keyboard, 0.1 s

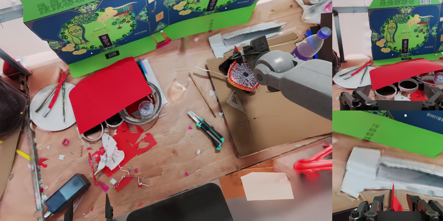R 297 733 496, -1 73 68, 90 -29 33, 38. L -195 593 -45, -16 28 95, 99 -1 17, 89. Camera 772, 0 95 31, 100 0 0

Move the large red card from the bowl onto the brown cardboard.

R> r6 s3
